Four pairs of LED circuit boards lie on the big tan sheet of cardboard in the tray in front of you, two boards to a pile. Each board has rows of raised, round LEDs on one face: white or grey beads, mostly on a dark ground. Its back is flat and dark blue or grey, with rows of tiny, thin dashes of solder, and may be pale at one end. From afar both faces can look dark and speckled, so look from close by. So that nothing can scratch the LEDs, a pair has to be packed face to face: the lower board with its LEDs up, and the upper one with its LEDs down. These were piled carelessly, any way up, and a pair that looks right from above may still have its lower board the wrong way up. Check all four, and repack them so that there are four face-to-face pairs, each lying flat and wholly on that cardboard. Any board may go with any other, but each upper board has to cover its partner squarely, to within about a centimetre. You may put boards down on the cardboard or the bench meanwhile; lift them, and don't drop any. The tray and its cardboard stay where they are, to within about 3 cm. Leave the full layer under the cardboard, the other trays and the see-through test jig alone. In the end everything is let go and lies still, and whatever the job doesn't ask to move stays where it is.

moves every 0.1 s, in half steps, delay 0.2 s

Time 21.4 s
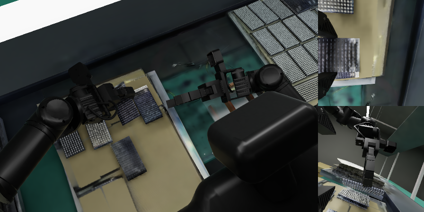C565 R503704348407492464479592533096e624705320 L470717358531584544582453533068e423640251

L523472488532508465490
L523472488533508463490
L522474490531508462490
L522476490530508464490
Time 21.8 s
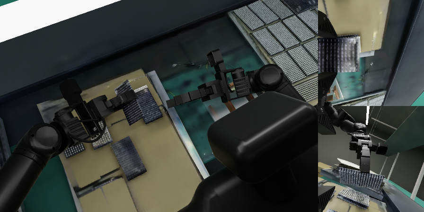C565 R503704348407492464479592533096e624705320 L476710356554559559567427512068e422645240

L518476489530508464490
L519478488530508464490
L518480489530506464490
R489500496 L520482489526506467490
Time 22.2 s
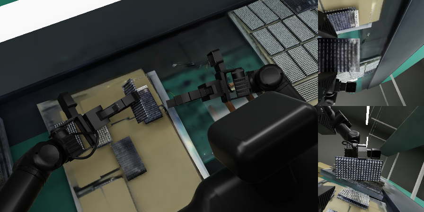C565 R503704348407492464479592533096e623705320 L481703354571527565545411488068e423650237

R477498491 L519484490524508470490
R472496488 L515490495517506478490
R471494490 L508496498511502485490
R482496494 L503498499507500492490
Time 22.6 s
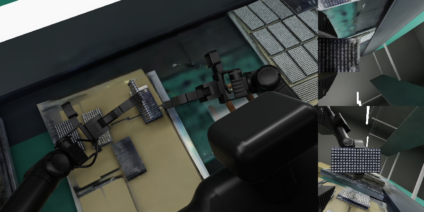C565 R500704346407492464480592533096e622706320 L485699352577498564523408469068e424655239

R494498499
hold
hold
hold
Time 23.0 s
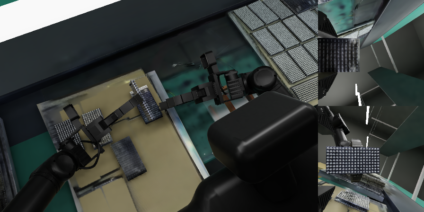C565 R497703346407492464480592533096e619707319 L485698352577494564520408467068e424657241

R489498496503502499495
R477498491501502498495
R464494482500500500491
R455492481499498502493
R461494484499498502495
R469496489e492500509
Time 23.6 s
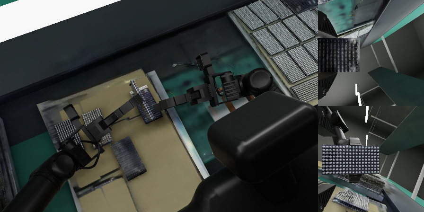C565 R491703343407493464480592533088e616708319 L485698352577494564520408467068e424657241

R482498494502500501487e505496512
R492502493501500498487
R498502496501500498471
R499498497500500500477
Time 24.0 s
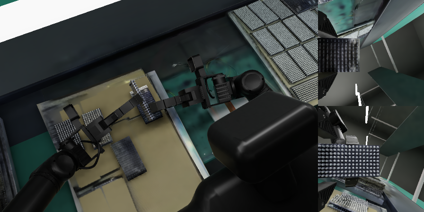C565 R486702342407493465480592533078e614708320 L485698352577494564520408467068e424657241

R501498498499500502484
R501498498500500500488
R500498500500500500488
R500498500499500502488
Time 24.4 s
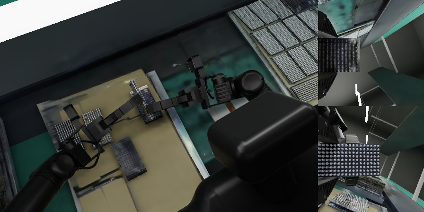C565 R486702341407493465480592534067e614708320 L485698352577494564520408467068e424657241

L501500498500500500519
L501500498500500500519
L500500500500500500516
L498500499500500500507
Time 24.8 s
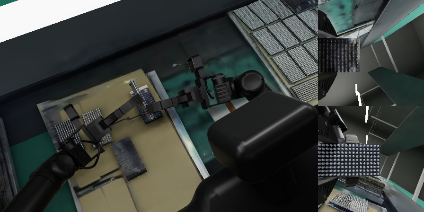C565 R486702341407492465480592533067e614708320 L485698352577494564520408466079e424657241

hold
hold
hold
hold
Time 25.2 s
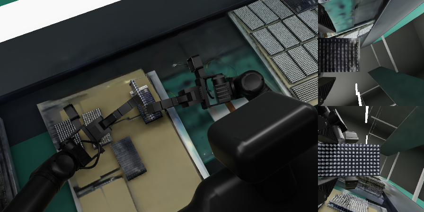C565 R486702341407492465480592533067e614708320 L485698352577494564520408466086e424657239

R502504497504502493490 L483502486
R504508493506502485490 L467504474
R510510487510504475490e521494503 L440512461491498511500
R514514487512508468490e526492503 L424516452485496519500
R516518479513508461490 L428514468477494528500
R517520475515508458490 L447520483470492536500
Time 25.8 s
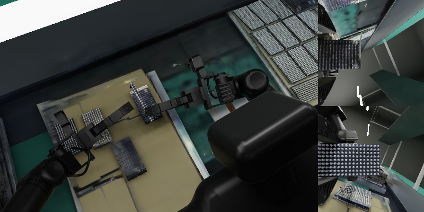C565 R488705340406511469498592539067e616708320 L474700344577502564526408472086e424653233

R517518475517510459490 L459510495474494538500
R515516474517508459490 L463510500472494537500
R513516473515508458490 L470510504472494537500
R513514477517508459490 L472510505472494537500
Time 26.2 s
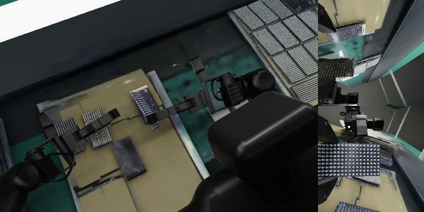C565 R491711336413544479531583547067e616707321 L464707341567538563552415496086e424647225

R513512473516506461490 L472510505472494537500
R511512474514508460490 L474510506471494539500
R509512473515508458490 L474512506471496539500
R508510470516506461490e456468592 L476512505472496537500
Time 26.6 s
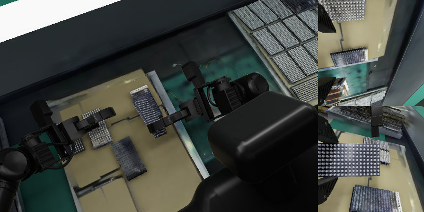C565 R496716332431572492559563551067e610706328 L457712341549569554573434518086e423643227

R509510473516506461490e470398695 L472514505471494539500
R521520484522506455490 L472516505471494539500
R524526491523506453490e384278710 L475520504469496538496
R528532500526508450490e346264651 L472524505469494538500
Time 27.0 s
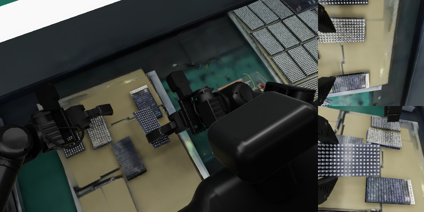C565 R496718325452588499576542550067e597692349 L451715341524590537586463534086e422640237

R531542511530510448490e336286588 L474534506471494534500
R528548519532512449490e340324533 L476544502473494531500
R515556522525506468490 L484548500484496521500
R505564512513502485490 L496548500492500509500
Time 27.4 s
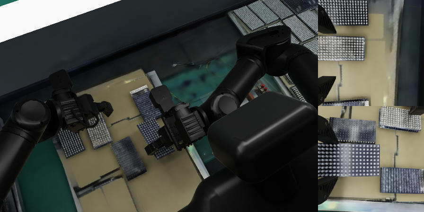C565 R502726321484598512587509548067e576665369 L445722342498598517590495543083e423637250

R505562503505502491490 L498532496495500504500
R503550499e479488492 L501512498
R501526503e484478500
R501504510
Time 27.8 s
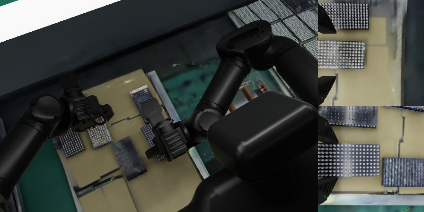C565 R502738321490598516588501547067e565658367 L445728341494599514590500543083e423638255

R497496505
hold
hold
R498498503
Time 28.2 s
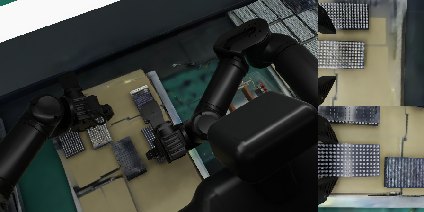C565 R502738322491598518588500547067e564656367 L445728342493599514590500543083e423638255

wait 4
R500510500 L500518500500502500500
R500522500 L499538502500506500500
R500520500 L501548498
R503514499e487478499 L502546497
R501506498500500500514e482468499 L502530497498500499491
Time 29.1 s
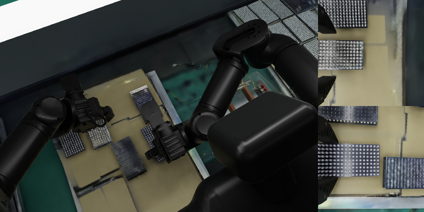C565 R502741323491598518588500547067e563655367 L444734342493599514591500541083e423640257

R501498503503500499514 L502514497498500499491
R500478500500500500512 L500502500501500498474
R501458498498500499505 L502500501501500498478
R511424513500500504500e520440521 L500480500500500500485
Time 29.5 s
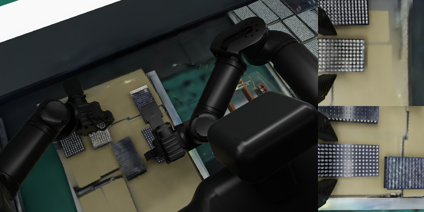C565 R503741322491598518588499547079e562650368 L445738342494599514591500541070e424641257

R523404527499498509500e544420532 L500460500500500500488
R550412561501498514500 L519438523502498501488
R572432583501498519500 L541428542502494501488
R589444590501500519500 L572454567503492499490
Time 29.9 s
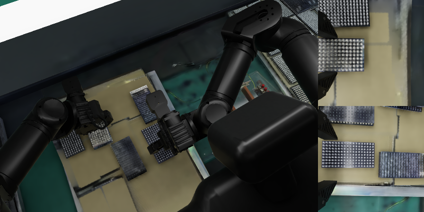C565 R508724328486598517588504548080e574641372 L445732342493599512591501542068e424639260

R591446590500502521500 L587484582503490499490
R590444591500502521500 L573528561501494498490
R589444593501502519500 L549556540500496500490
R587442594501502522500 L519560515
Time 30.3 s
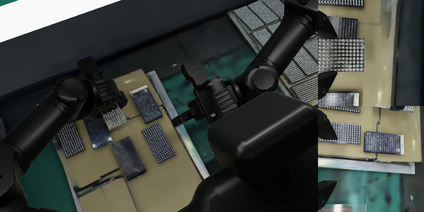C565 R526713346472595516585517549080e613633373 L461728356493599514588500547068e428639270

R587442594501504522500 L510550503
R582446591501506519500 L497526501
R573448586501504519500 L501508498
R554458566501504514500
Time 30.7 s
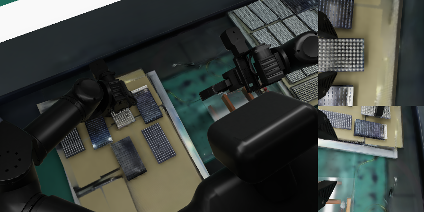C565 R543703363460590516582528550080e650636356 L463739358492599512587501549068e430643276

R540470551500504512500
R518484522500502507500
R507494511e506492490
Re501488498
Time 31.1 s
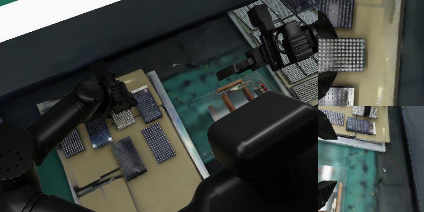C565 R552697373453587517580534549080e661641343 L463739358492599512587501549068e431643276

R502504497
hold
hold
hold
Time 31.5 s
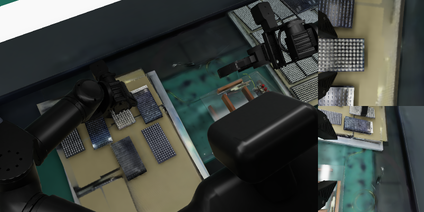C565 R552697373453586517580534549080e662641342 L463738358493599512587500549068e431643276

hold
L500512500
L500524500
L501524498
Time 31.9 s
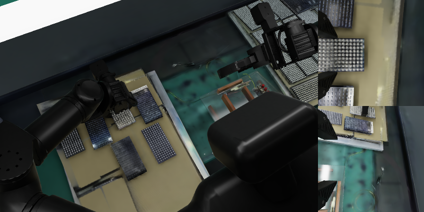C565 R552697373453586517580534549080e662641342 L463738358493599513587500549068e431643276

L502516497
L501508498500498500514
L501506498500498500514
L502504497500500500512
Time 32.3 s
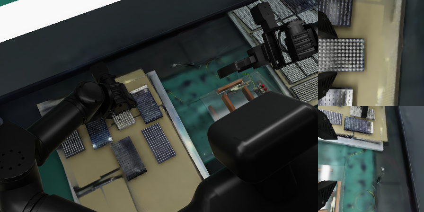C565 R552697373453586517580534549080e662641342 L463741359493599513587500549069e431644277

L501504498500500500505
L501504498
hold
hold
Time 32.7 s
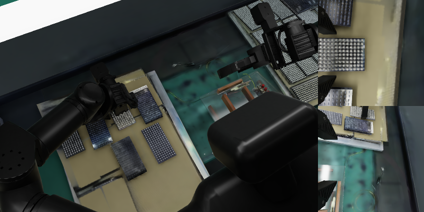C565 R552697373453586517580534549080e662641342 L463742358493599513587500549080e431644276

hold
L500486500
L500470500
L507440504
L514420508
L552440523502506501500
L586468531502508501500
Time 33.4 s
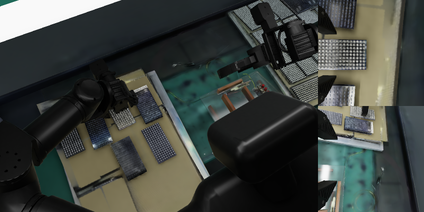C565 R552697373453586517580534549080e662641342 L465732358493599512587500550080e431642278

L600488527501508498500
L584496526
L559502518
L541500512500504500500
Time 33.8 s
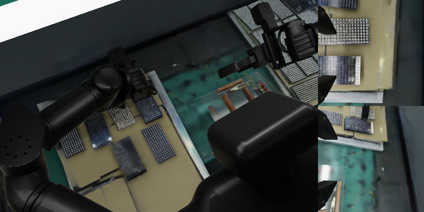C565 R552697373453586517580534549080e662641342 L481728364493599513589500546080e436640285

L518500506
L508498502
hold
hold
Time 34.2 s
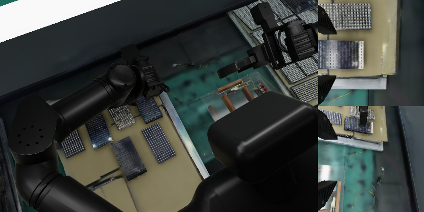C565 R552697373453586517580534549080e662641342 L487729365493599514589500545080e439641289

L500518500
L501538498
L502548497
L502546497
L499530497500500500493
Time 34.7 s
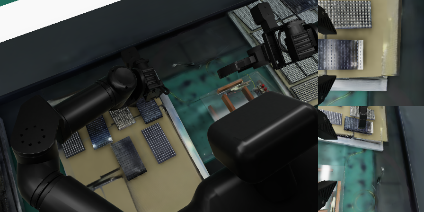C565 R552697373453586517580534549080e662641342 L487734365493599514589500545080e439643289

L499516497500500500493
L500504500500500500476
L500502500500500500479
L500502500500500500485
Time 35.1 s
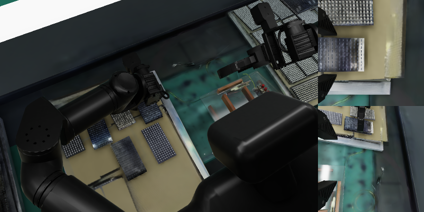C565 R552697373453586517580534549080e662641342 L487738365493599514589500545071e439645290

L500502500500500500489
L500502500500500500489
L500502500500500500489
L500484500
L500466500
L506440482
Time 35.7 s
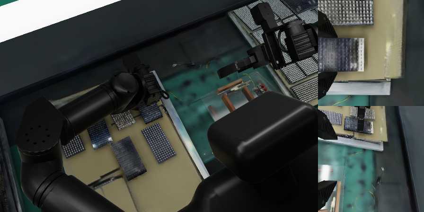C565 R552697373453586517580534549080e662641342 L487738365493599513589500545067e439644289

L512426468e478478471
L526452432500500500490e470490460
L537480404
L542496383500500500490
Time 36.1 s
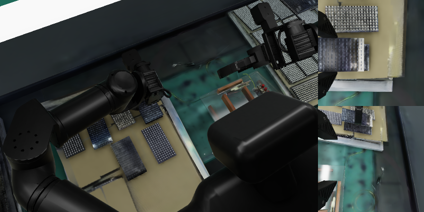C565 R552697373453586517580534549080e662641342 L489727358493599513589500546067e435642284

L542500383
L537520399
L529536418e494500487
L515542451e501494503
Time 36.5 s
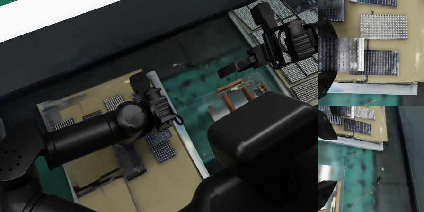C565 R552697373453586517580534549080e662641342 L496727336492599514588500547067e431643277

L504538481
L499520497
L499508497
hold
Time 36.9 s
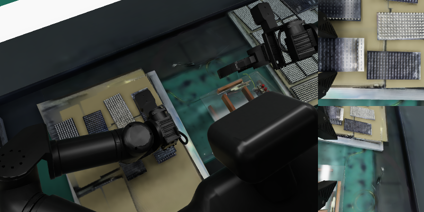C565 R552697373453586517580534549080e662641342 L498735330493599513589500546067e431644276

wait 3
L499510502
L499522502
L501522498
L501514498
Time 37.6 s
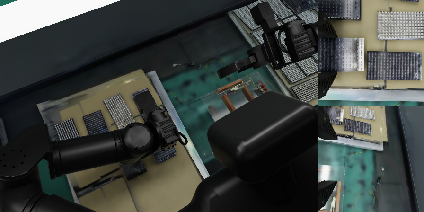C565 R552697373453586517580534549080e662641342 L498737330493599514589500546067e431645277

L500506500500498500515e503488506
L500502500500498500515e503488506
L498500499500500500512
L499500497500500500505
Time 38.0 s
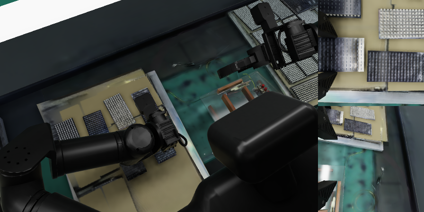C565 R552697373453586517580534549080e662641342 L498738330493599513588500547076e431645278

hold
hold
hold
hold
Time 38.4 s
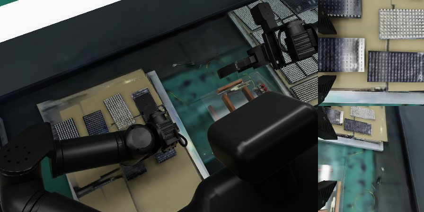C565 R552697373453586517580534549080e662641342 L498738330493599513588500547080e431644278

L499480502
L499460502
L491448536
L483448566
L470468605503502499500e518464529
L464492622e526480543
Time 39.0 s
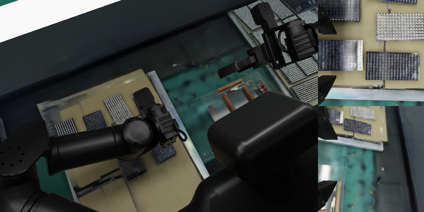C565 R552697373453586517580534549080e662641342 L496730335493599512588501547080e432640279

L456504620
L463506608502500501500
L475506576
L482502552
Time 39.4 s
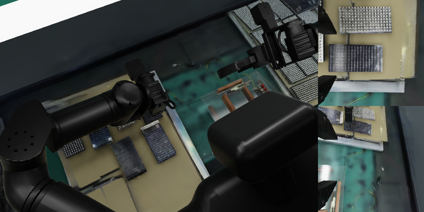C565 R552697373453586517580534549080e662641342 L489730358494599513589500545080e436637286

L492502526e508516509
L499502509e501516503
L504502500
hold
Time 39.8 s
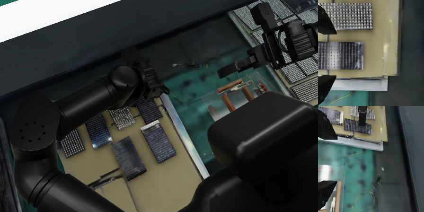C565 R552697373453586517580534549080e662641342 L487730364493599513589500545080e439638289

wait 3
L500514500
L500528500
L501542498
L502546497
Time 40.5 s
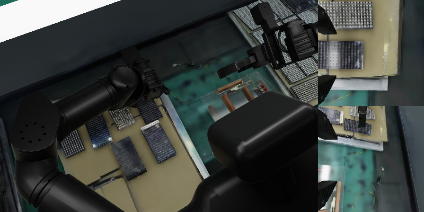C565 R552697373453586517580534549080e662641342 L487732365493599514589500545080e439640290

L502542497
L501534498e503528502
L500522500500502500493e502522501
L503512499500502500493
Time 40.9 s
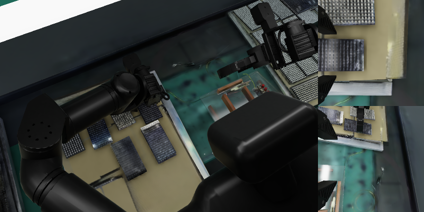C565 R552697373453586517580534549080e662641342 L487740365493599514589500545080e440643290

L499504502500500500476
L500502500500498500479
L502500501500500500485
L503500499500500500488
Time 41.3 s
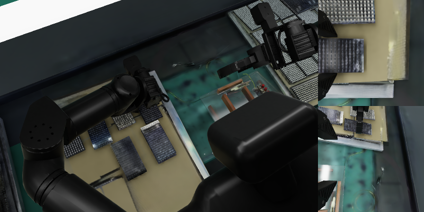C565 R552697373453586517580534549080e662641342 L487742365493599513589500545068e440645290

L503500499500500500488
L503500499500500500488
L502482501
L500462500
L487426502
L473406498
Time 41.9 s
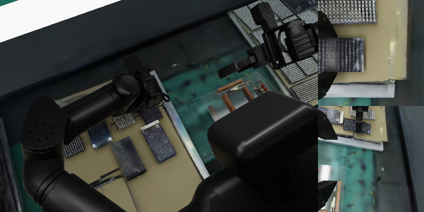C565 R552697373453586517580534549080e662641342 L488739364493599513590500545068e439643289

L430432490503496499490
L393468478503492499490e454492432
L389510473501490503490e461510436
L413532480500494500490
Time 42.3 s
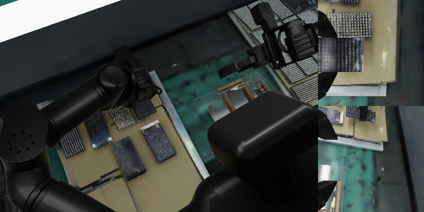C565 R552697373453586517580534549080e662641342 L475727361493599513588500547068e434638283

L453544485
L476544493
L499526497
L498508499
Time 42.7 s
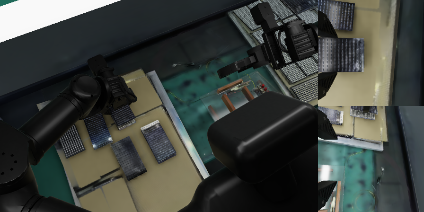C565 R552697373453586517580534549080e662641342 L463734358493599513587500549068e430641275

hold
hold
L498510503
L497522505
L497522501
